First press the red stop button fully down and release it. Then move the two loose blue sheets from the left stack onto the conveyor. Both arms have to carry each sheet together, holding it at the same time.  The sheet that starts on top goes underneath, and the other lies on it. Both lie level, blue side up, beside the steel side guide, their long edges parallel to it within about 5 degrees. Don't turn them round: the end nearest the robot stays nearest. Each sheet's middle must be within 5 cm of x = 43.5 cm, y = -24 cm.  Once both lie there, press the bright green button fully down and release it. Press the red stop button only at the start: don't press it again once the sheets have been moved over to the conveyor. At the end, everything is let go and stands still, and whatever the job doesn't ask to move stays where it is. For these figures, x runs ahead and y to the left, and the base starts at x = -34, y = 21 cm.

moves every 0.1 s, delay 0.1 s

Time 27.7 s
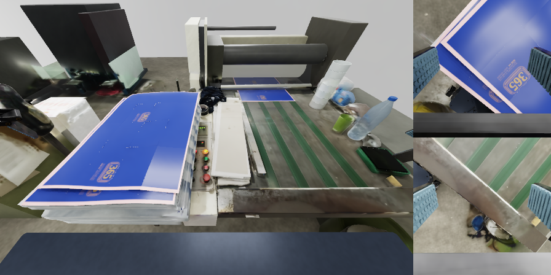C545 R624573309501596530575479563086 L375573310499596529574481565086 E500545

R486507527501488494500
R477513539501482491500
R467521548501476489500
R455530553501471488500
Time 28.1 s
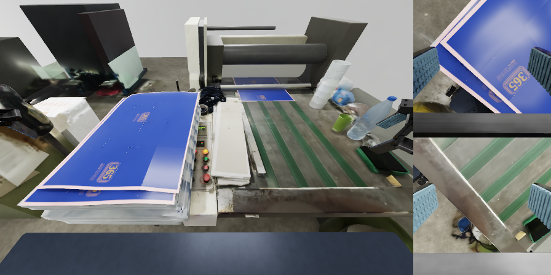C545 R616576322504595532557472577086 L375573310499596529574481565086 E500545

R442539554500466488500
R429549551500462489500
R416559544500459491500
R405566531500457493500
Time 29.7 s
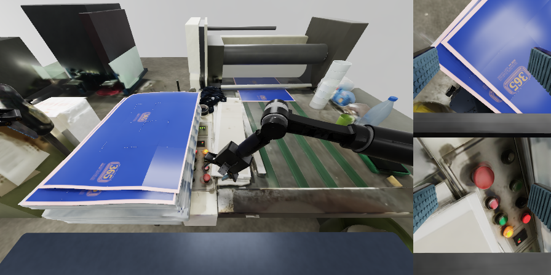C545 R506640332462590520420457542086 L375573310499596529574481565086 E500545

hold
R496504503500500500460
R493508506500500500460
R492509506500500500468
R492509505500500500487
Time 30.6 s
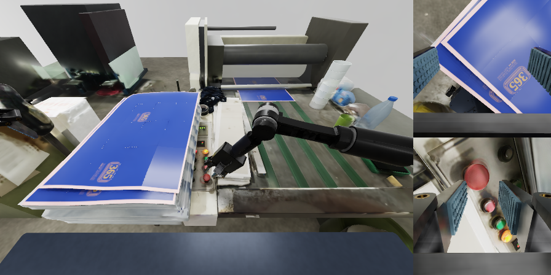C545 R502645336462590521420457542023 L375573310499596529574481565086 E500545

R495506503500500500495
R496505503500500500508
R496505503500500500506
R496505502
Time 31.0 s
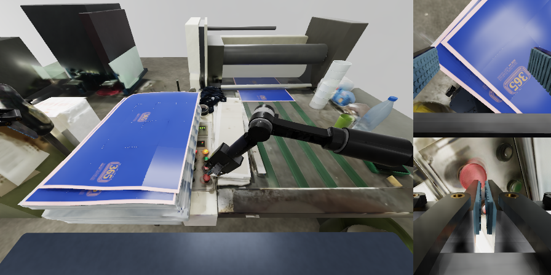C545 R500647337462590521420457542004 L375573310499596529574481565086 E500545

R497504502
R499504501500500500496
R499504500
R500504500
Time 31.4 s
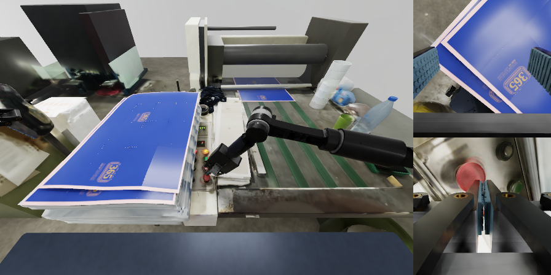C545 R499649338462590521420457542000 L375573310499596529574481565086 E500545

R500503500
R499503500
R499503500
R500503501
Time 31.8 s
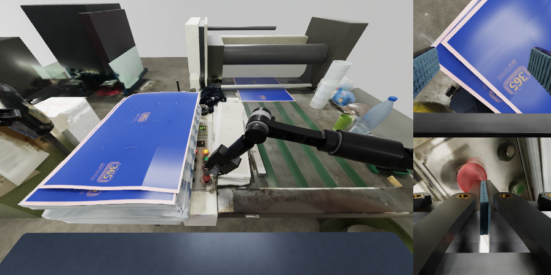C545 R499650338462590521420457542000 L375573310499596529574481565086 E500545

R500503500
R500503500
R500502500
R500502500
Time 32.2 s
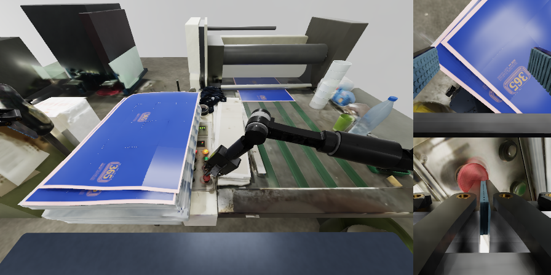C545 R499651338462590521420457542000 L375573310499596529574481565086 E500545

R500503500
R499503500
R499503500
R500502500
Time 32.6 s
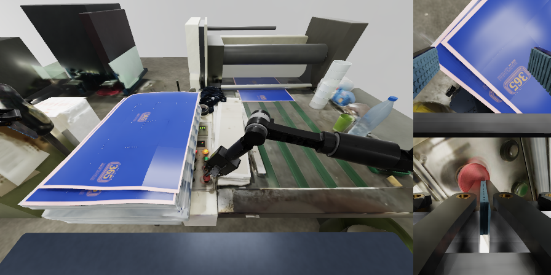C545 R499652338462590521420457542000 L375573310499596529574481565086 E500545

R500502500
hold
hold
hold
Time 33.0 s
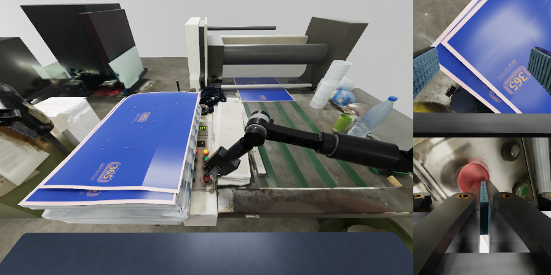C545 R499653338462590521420457542000 L375573310499596529574481565086 E500545

hold
hold
R500501500
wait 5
R500501500
R500502500
hold
hold
hold
hold
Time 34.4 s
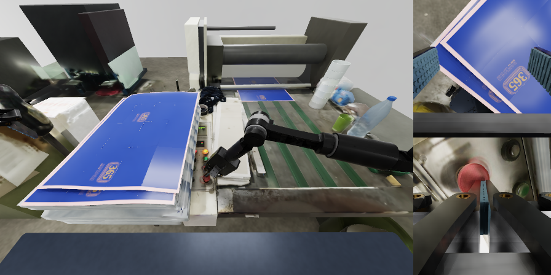C545 R499653338461590521420456542000 L375573310499596529574481565086 E500545

R501494500500500500536
R501488500500500500536
R501486501500500500531
R502486501500500500512
R502486501500500500521
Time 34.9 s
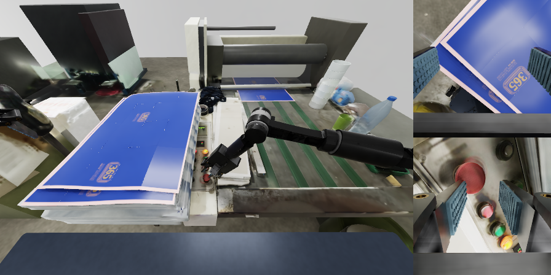C545 R499649338461590521420456542034 L375573310499596529574481565086 E500545

R502486500500500500521
R502491500500500500516
R501496500
hold
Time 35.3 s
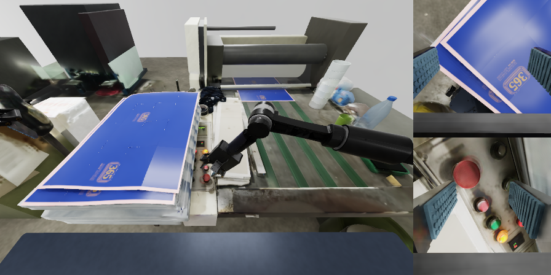C545 R499645338461590521420456542054 L375573310499596529574481565086 E500545

hold
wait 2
R500500504501501500500
R502499513504503501500
R503496523508505503500
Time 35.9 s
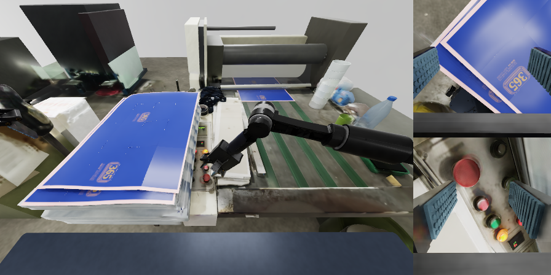C545 R500644339461590522421456542054 L375573310499596529574481565086 E500545

R504492533512507504500
R505487539515508506500
R503480542517507508500
R502473541518506509500
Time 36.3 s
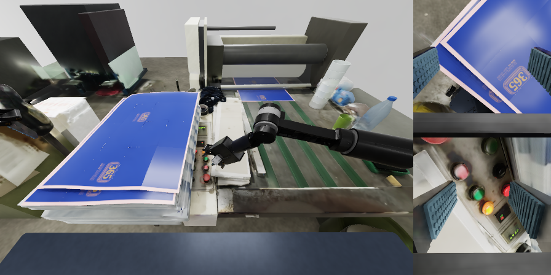C545 R501640354458580542430442541054 L375573310499596529574481565086 E500545

R499466536519505510500
R496461530519503511500
R493458521518500512500
R492457512516498512500
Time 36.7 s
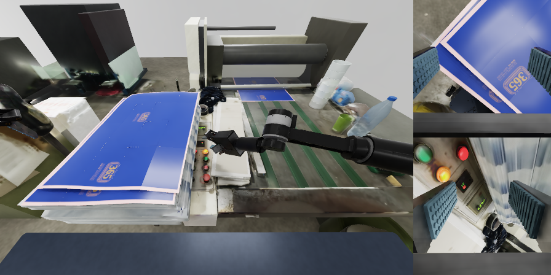C545 R500624368450558564443422527054 L375573310499596529574481565086 E500545

R491460504514497511500
R490464499512496509500
R491471495510495507500
R493479494507496505500
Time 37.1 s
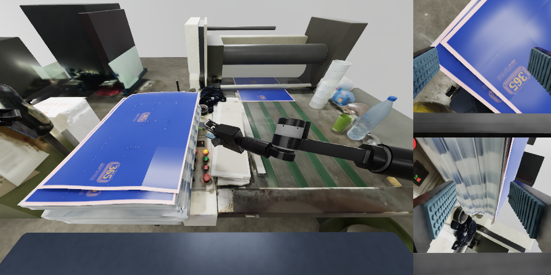C545 R495608370439536571456411508054 L375573310499596529574481565086 E500545

R496488496504498503500
R499496498
hold
hold
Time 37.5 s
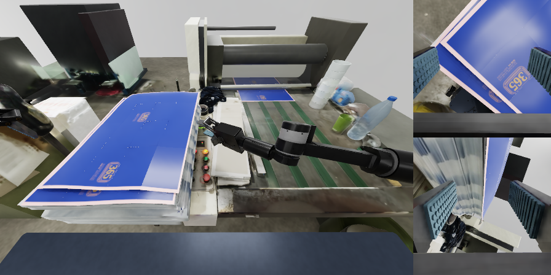C545 R494604368436530571459409502054 L375573310499596529574481565086 E500545

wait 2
L497502504502494495500
L494505509504487490500
L493506510504485489496
L493506510504486489500
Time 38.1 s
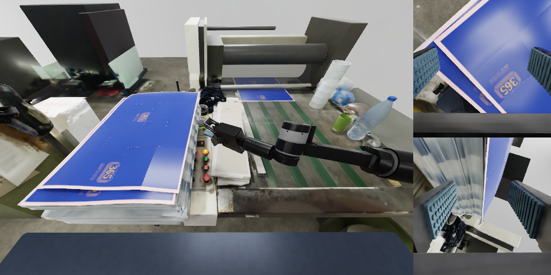C545 R494604368436530571459409502054 L374574313505595532563472572086 E500545

R495502503500500498500 L493506510503486488495
R491505506500500496500 L493506510503486487500
R489506507500499496505 L494506510503486487500
R489506507500500496505 L494506510502486487500
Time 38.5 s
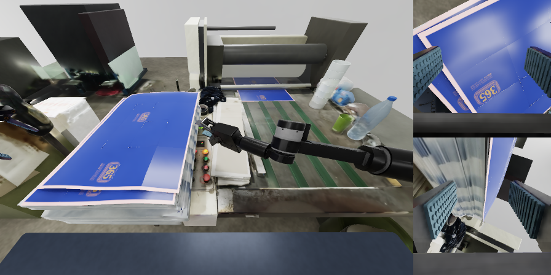C545 R492605370437532570456410502054 L371577317514591539540459582081 E500545

R490507507499500496506 L494506510502487487500
R489507506499500496505 L493506510502487487500
R490506508500500496506 L493506510501486486494
R489506507500500495505 L494505510500487486494
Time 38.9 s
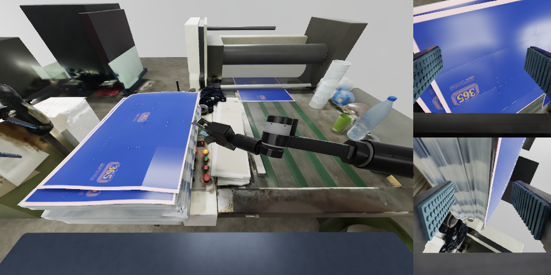C545 R487608373439537570451413503059 L369579321522586545514451586080 E500545

R489506507499500496505 L494506510500488486494
R488506506500500496500 L495506510500488486500
R491506506500500497505 L495506510499487485500
R493506504500500497500 L494506511499488485500
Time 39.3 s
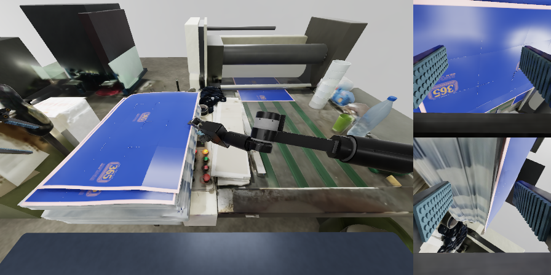C545 R483611376441540570446416503063 L367581326531581550488451586073 E500545

R495507503 L494506511499489485500
R495508502500500498500 L495506510499488485500
R497510501 L495506510498489485495
R498510500 L495507510497490484495
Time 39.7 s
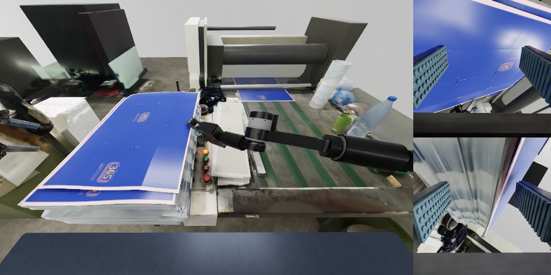C545 R481614377443542570443418503065 L364583331540574555463458583073 E500545

R499506500 L495507511497489484494
R500502500 L495506511497489484500
R506501500 L495506510497490484500
R512501500 L495507510497491484500
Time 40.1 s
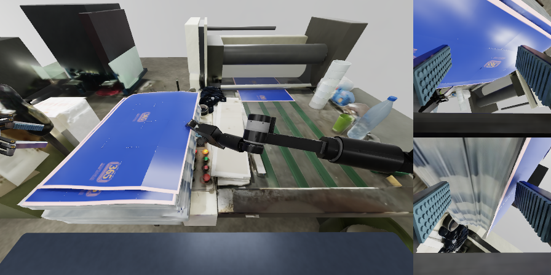C545 R481615377443542570443418502065 L363586335547566559442473577067 E500545

R512501500 L496507511496491484500
R510500500 L496506511495491484500
R502495499500500508485 L496506511495492483495
R496491497501500517485 L496507511495493483495
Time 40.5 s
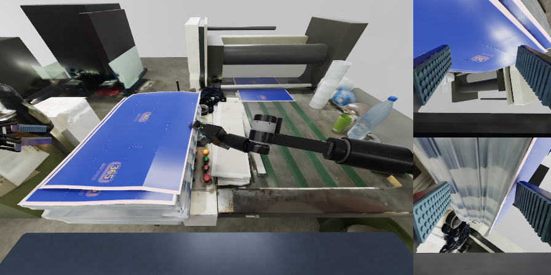C545 R485615377442541571445417503064 L361588340554557562428494569066 E500545

R495491497502499519472 L496507511495493483495
R496492497502499518487 L497507511495493483500
R497493498502500518470 L497507511494493483500
R496493498502500518481 L497507511493494483500
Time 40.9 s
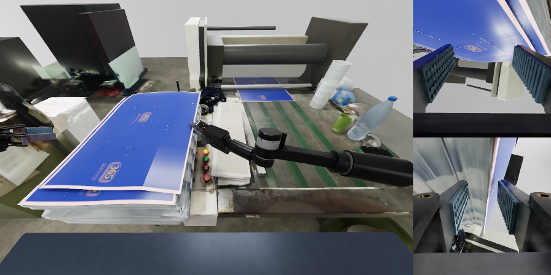C545 R483611376433522571472404502027 L359590345561546564423518561061 E500545

R497496498502499513477 L497507511493495483500
R498498499502499508491 L498507512493495483500
R499499500501500504492 L498507512493495483495
R500500500501500501492 L498507511493495483495
